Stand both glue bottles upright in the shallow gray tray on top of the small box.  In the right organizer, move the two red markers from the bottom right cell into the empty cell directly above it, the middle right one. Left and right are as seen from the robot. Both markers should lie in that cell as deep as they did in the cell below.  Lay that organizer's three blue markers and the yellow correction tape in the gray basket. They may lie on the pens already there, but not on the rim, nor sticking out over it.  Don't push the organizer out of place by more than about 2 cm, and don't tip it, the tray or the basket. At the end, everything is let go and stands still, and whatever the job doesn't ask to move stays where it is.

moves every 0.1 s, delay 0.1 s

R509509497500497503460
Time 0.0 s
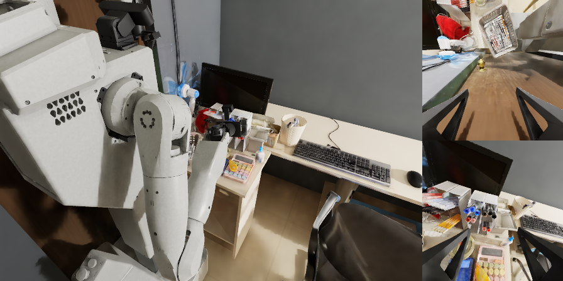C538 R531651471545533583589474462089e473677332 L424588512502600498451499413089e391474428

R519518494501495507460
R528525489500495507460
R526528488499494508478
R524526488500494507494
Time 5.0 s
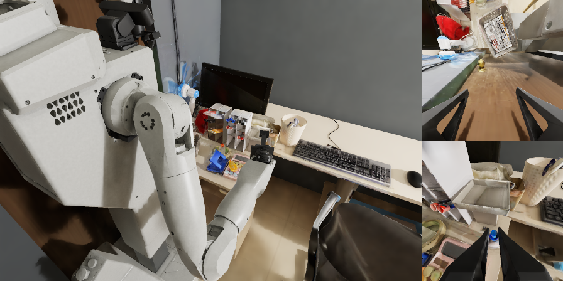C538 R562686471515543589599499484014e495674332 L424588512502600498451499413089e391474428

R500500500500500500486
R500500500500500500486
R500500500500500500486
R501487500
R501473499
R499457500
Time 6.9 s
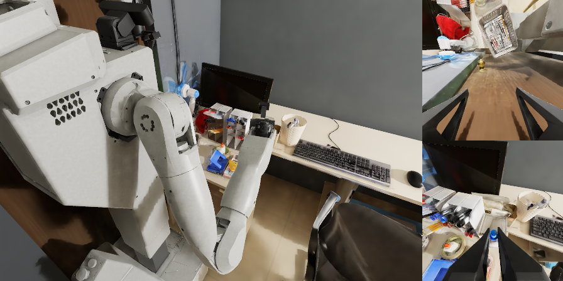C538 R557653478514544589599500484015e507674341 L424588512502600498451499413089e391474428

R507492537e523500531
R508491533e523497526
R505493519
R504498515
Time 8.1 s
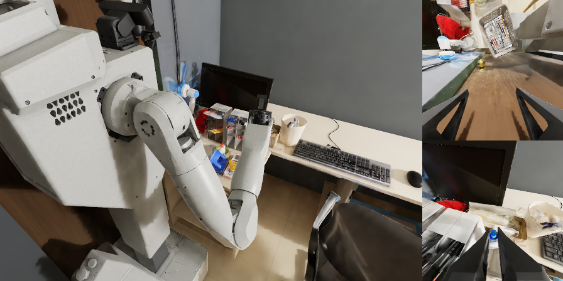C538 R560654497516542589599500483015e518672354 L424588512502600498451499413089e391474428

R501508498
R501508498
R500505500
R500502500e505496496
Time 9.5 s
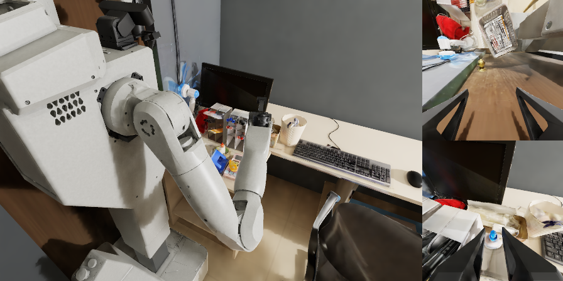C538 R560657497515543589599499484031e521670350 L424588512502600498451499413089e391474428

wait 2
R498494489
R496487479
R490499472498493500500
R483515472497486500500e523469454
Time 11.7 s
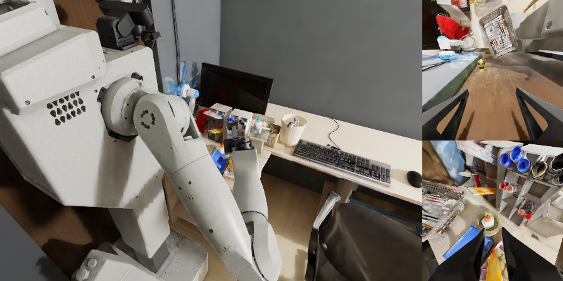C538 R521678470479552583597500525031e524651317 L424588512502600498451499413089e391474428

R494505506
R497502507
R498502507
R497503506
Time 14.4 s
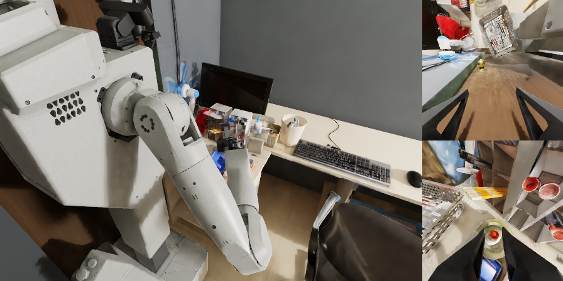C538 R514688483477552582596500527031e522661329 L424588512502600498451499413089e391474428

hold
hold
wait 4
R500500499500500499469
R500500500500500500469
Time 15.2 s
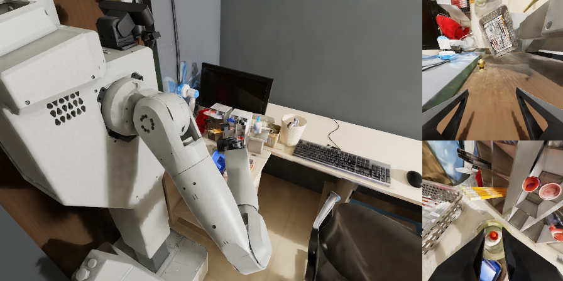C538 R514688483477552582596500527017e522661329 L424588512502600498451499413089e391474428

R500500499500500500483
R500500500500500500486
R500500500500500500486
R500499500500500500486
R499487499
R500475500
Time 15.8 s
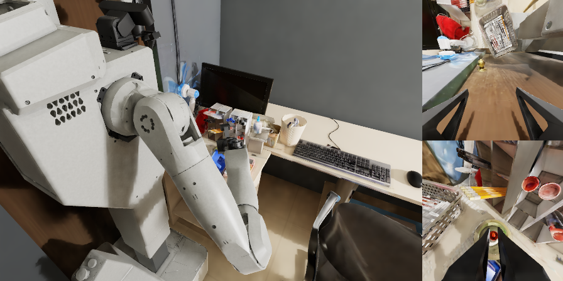C538 R514688483477553582596500527015e523661329 L424588512502600498451499413089e391474428

R511465497
R523460495
R537459491501505499490
R538461489500508499490
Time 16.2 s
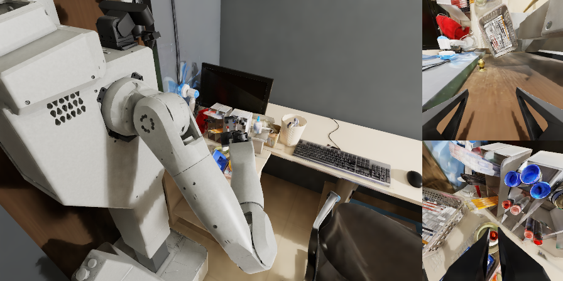C538 R523672481480552583597500524015e525658329 L424588512502600498451499413089e391474428

R534462489500513500490
R530464491500516500490
R522468494501514501490e495504501
R516473496501512502490e501501502
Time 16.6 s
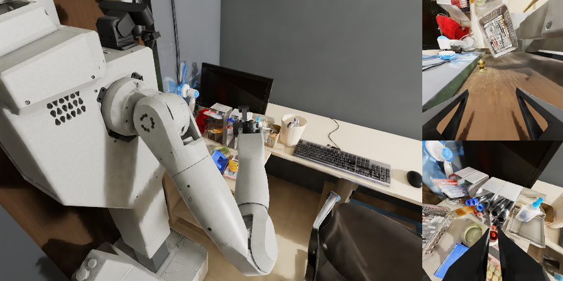C538 R538657478498552585600499503015e525658327 L424588512502600498451499413089e391474428

R510485497500506500490
R504492499
R500498500
hold
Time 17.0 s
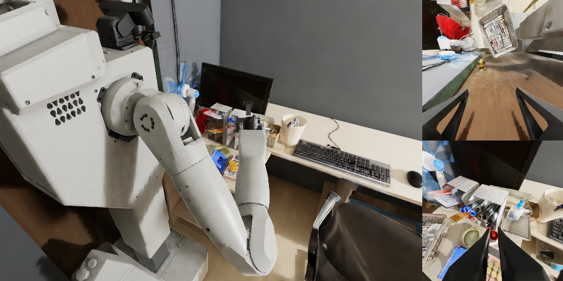C538 R540654477502553585600500497015e525658328 L424588512502600498451499413089e391474428

R499498501
R499498501
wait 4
R511499505500502500490
R522498509500504500490
R532496513500506500490e521491512
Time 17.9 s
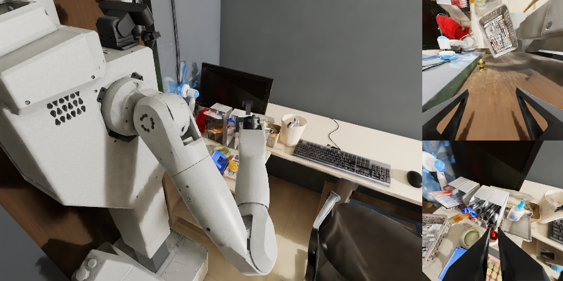C538 R542654478503552585600500497015e527657329 L424588512502600498451499413089e391474428

R538496514500507500490e526487512
R529496511500504499490
R527497511500504499490
R526499511500504500490e519488509
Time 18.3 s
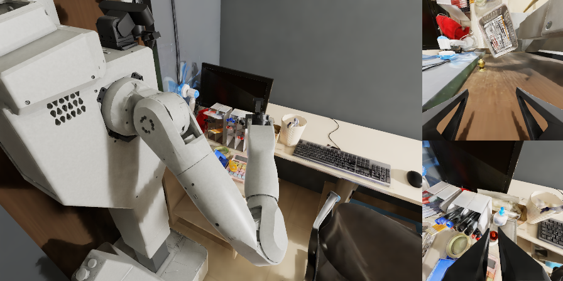C538 R555653482511553584599498488015e535654333 L424588512502600498451499413089e391474428

R524499511500504501490e523483507
R518498505
R514501504
R508508504500502500490e511488498
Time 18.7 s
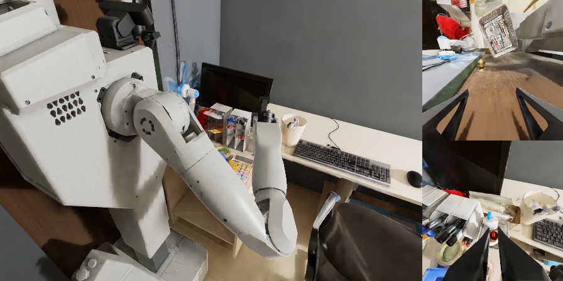C538 R562653485514552584599499485015e540650335 L424588512502600498451499413089e391474428

R506511503e513485497
R508508501
R510503501
R504505501
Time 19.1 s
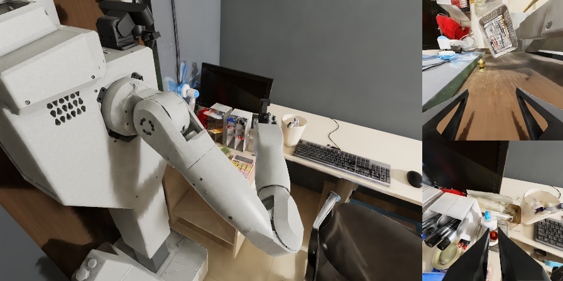C538 R563657486514553584599499484015e543646334 L424588512502600498451499413089e391474428

R502507500e508489496
R501509500e509487495
R502508498
R505502499
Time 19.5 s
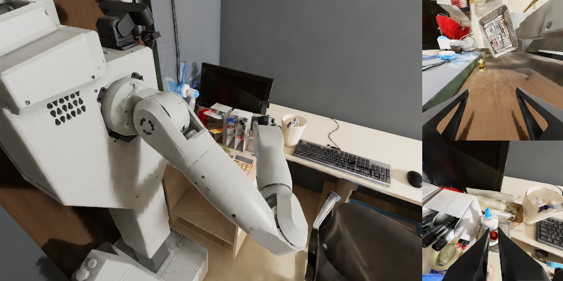C538 R562660486513553584599500485015e545644333 L424588512502600498451499413089e391474428

R502502500
hold
R502501500
R502501500
R502501500
hold
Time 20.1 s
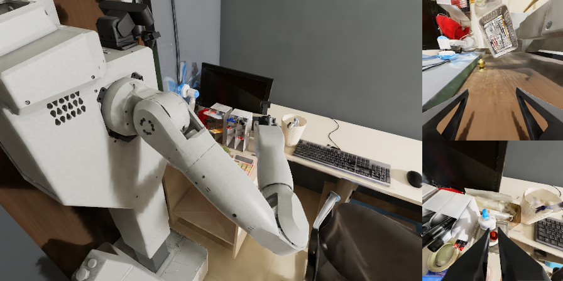C538 R563660486514553584599499484015e545643333 L424588512502600498451499413089e391474428

hold
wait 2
R500500500500500500534
R500500500500500500534
R500500500500500500528
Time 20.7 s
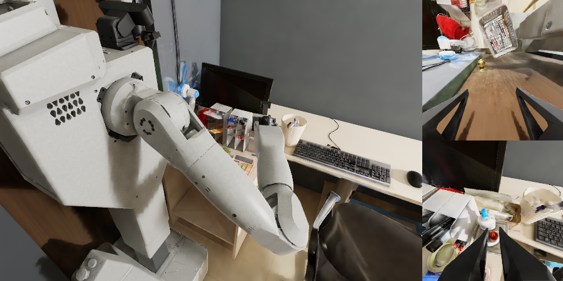C538 R563660486514553584599500484040e545643333 L424588512502600498451499413089e391474428

R500500500500500500508
hold
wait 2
R497492489501501500500
R494484478
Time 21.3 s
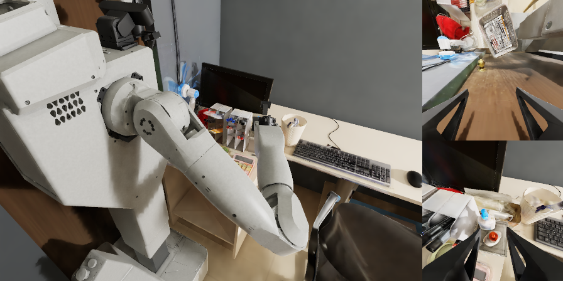C538 R564659486515552584598499483048e544644331 L424588512502600498451499413089e391474428

R482499477505503499500
R470521483507505499500
R465533486506506501500
R465530487506505502500
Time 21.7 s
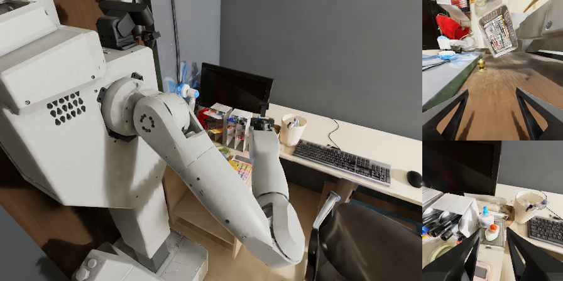C538 R557661479523544587597498476048e537646324 L424588512502600498451499413089e391474428

R469520490508506499500
R470519491508506498500
R478515494504503500500
R477516493503502501500
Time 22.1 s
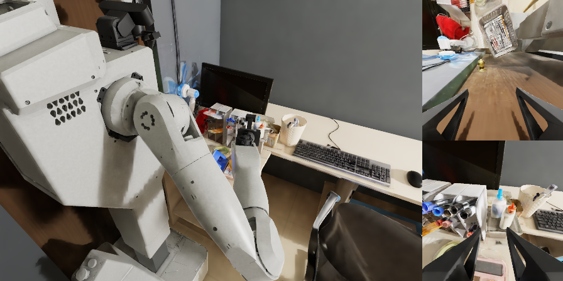C538 R545668476529535589595499469048e525652319 L424588512502600498451499413089e391474428

R480512493504504499500
R477511493505504499500
R477513494504502501500
R483512494502502500500
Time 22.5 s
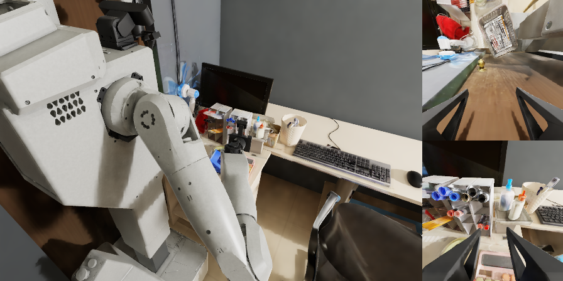C538 R538672474534529589593499465048e518656317 L424588512502600498451499413089e391474428

R492508500
R496506505502501500500
R498503508
R499504507501501500500
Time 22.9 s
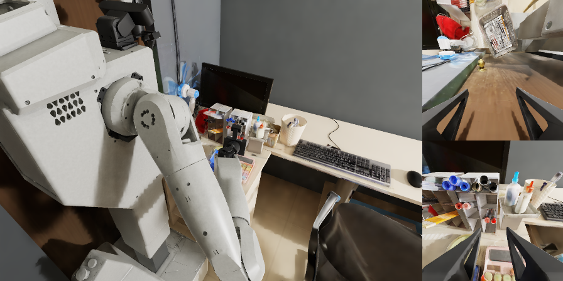C538 R535675474536527589593499463048e514658317 L424588512502600498451499413089e391474428

R498504506501501499500
R498504506
R498504506
R500502504
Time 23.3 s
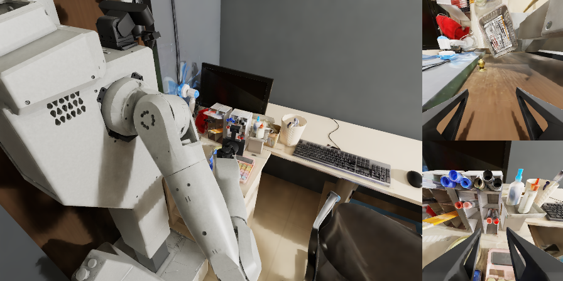C538 R534677476537526589592499462048e513660319 L424588512502600498451499413089e391474428

R501500502
hold
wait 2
R502504508501501500500
R503507514
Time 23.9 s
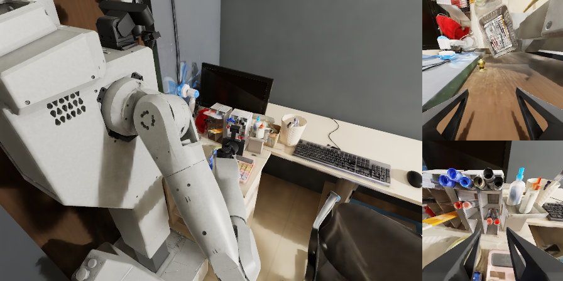C538 R535677477537525589592499462048e512661320 L424588512502600498451499413089e391474428

R503505512
R504502511500501500500
R504503510
R506502511
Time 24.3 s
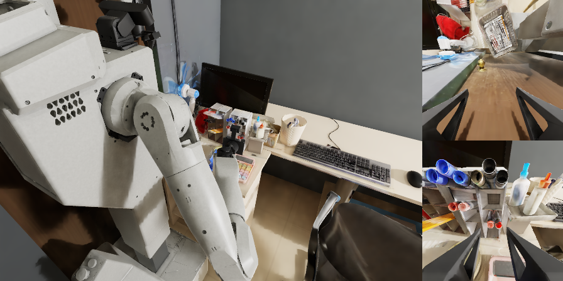C538 R536679482539525589592499460048e512664324 L424588512502600498451499413089e391474428

R503502508
R502503506
R501503506
R502503507
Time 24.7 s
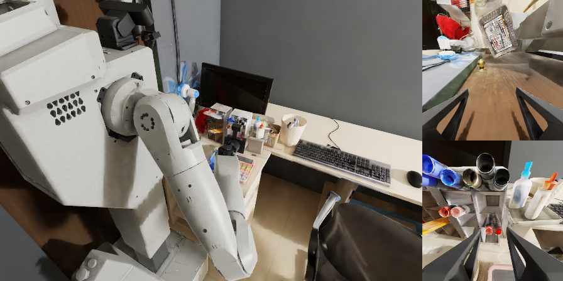C538 R538680484539525589592499460048e512666328 L424588512502600498451499413089e391474428

R503502508
R503502507
R501501504
hold
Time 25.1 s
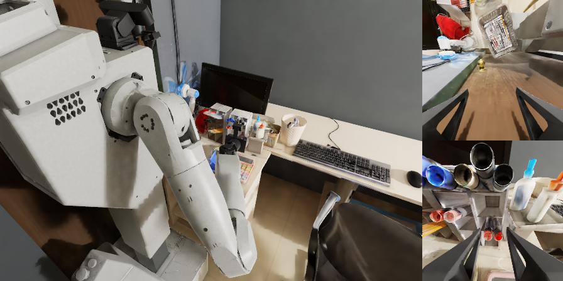C538 R539680487539524589591499460048e512667330 L424588512502600498451499413089e391474428

R498501500
R498502500
hold
hold
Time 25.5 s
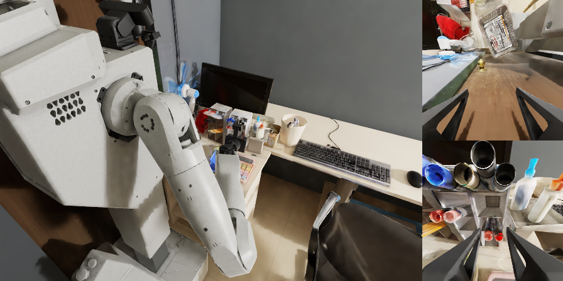C538 R539681487539525589592499460048e512667330 L424588512502600498451499413089e391474428

hold
hold
R500500500500500500460
R500500500500500500460
R500500500500500500467
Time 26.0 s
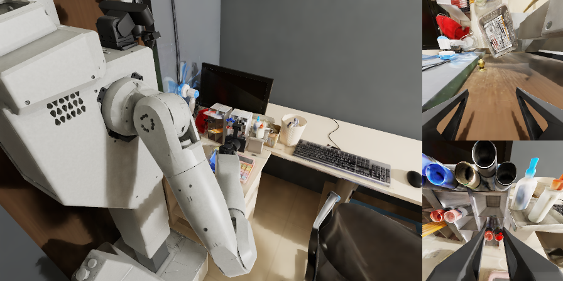C538 R538681487539525589592499460031e512667330 L424588512502600498451499413089e391474428

R500500500500500500470
R500500500500501500470
R500500500500500500470
R494493489500501500490
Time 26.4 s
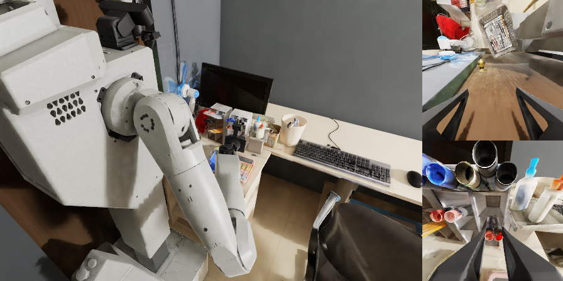C538 R538681487539525589592499460030e512666329 L424588512502600498451499413089e391474428

R489487478
R482484470
R483485468500501500490
R487486473
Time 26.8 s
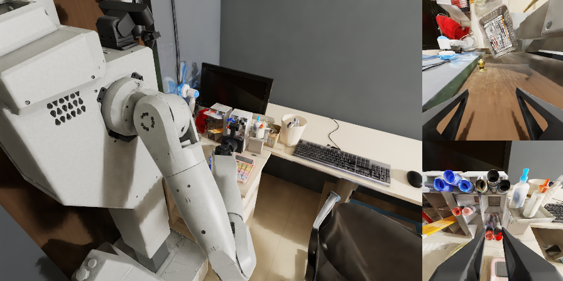C538 R533675478541525588591499458030e510663322 L424588512502600498451499413089e391474428

R485486474500501501490
R485484472e488487473
R487485473500501500490e488487475
R489479480
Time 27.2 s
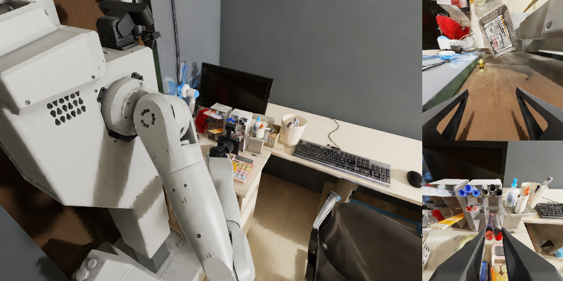C538 R529668468542524588590500457030e508658313 L424588512502600498451499413089e391474428

R493468486
R497459495
R500459500
R500477502e500505506
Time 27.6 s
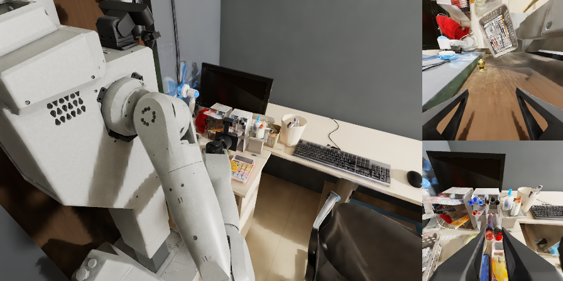C538 R527656465542526587590500457030e507656309 L424588512502600498451499413089e391474428

R500490502e497504504
hold
hold
hold
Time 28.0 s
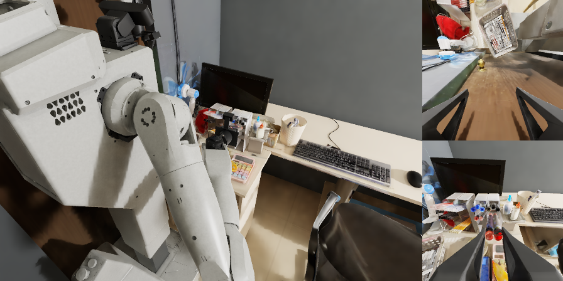C538 R527653465542525587590500457030e507657311 L424588512502600498451499413089e391474428

hold
R502500501
R503501502
R505504507
R506506511
R510510520500501500490
R513513525
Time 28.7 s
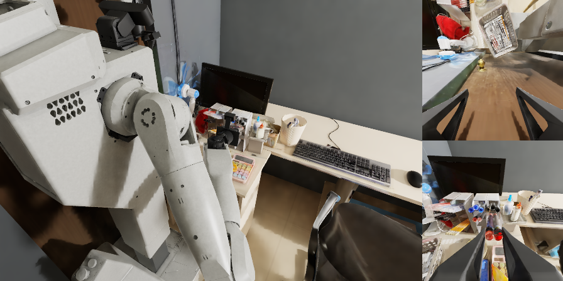C538 R529656469542525587590499457030e508660315 L424588512502600498451499413089e391474428

R514514528
R514512525
R512510521
R509507516
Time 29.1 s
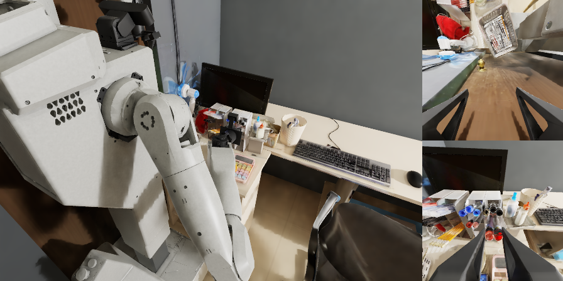C538 R534662479543525587590499456030e509665324 L424588512502600498451499413089e391474428

R506506513
R505505511
R505504510e496507510
R504503508e496506508
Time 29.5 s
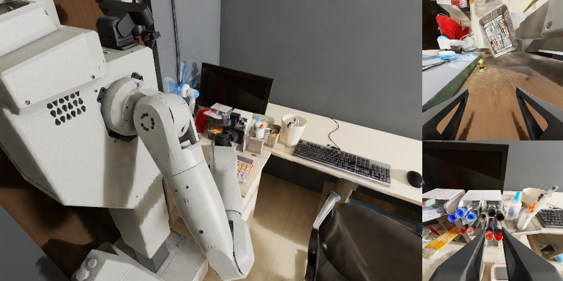C538 R536665483543525587590499456030e510667328 L424588512502600498451499413089e391474428

R503503506
R503503506
R503503506
R503503507
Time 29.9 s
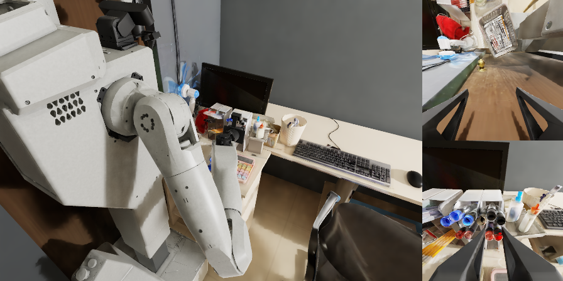C538 R537666486543525587590499456030e509669331 L424588512502600498451499413089e391474428

R502502504
R501500502
hold
hold
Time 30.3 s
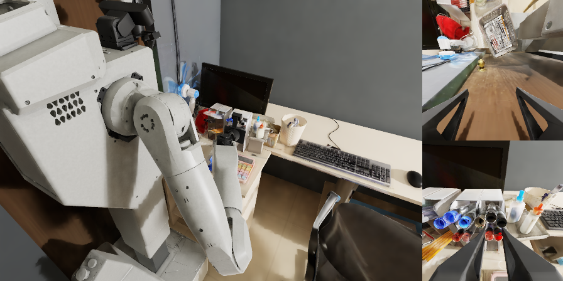C538 R538667487543525587590499456030e509669332 L424588512502600498451499413089e391474428

hold
R500499500500500500519
R500499500500500500519
R500500500500500500517
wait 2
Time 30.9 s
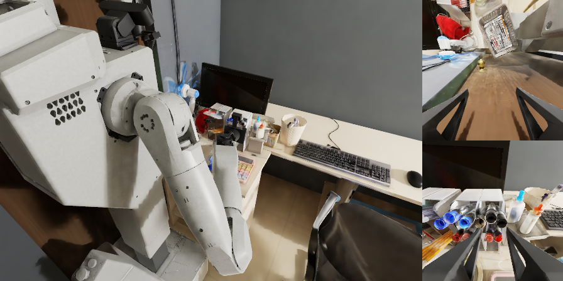C538 R538667487543525587590499456047e509669331 L424588512502600498451499413089e391474428

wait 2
R494496489
R488492478499500499500
R479491481494498493500
R476495490489496488500
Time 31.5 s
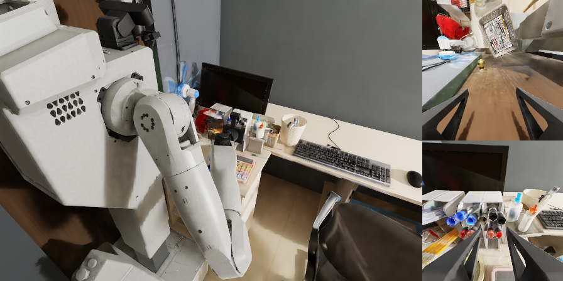C538 R534664481544526586590495456047e510667329 L424588512502600498451499413089e391474428

R477489499488494486500
R482484501489494485500
R484479500490494485500
R485478498489494485500
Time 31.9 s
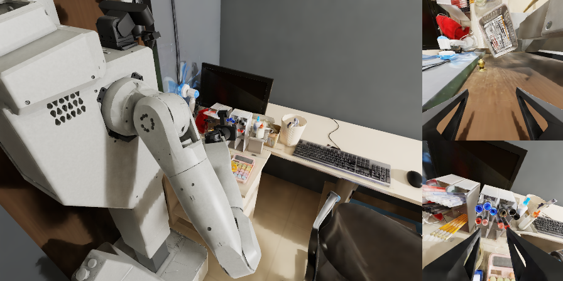C538 R525661481543532585589470466047e517664330 L424588512502600498451499413089e391474428

R483477497489494485500
R484474497489494485500
R493481502494496490500
R501490507498498495500e523490513
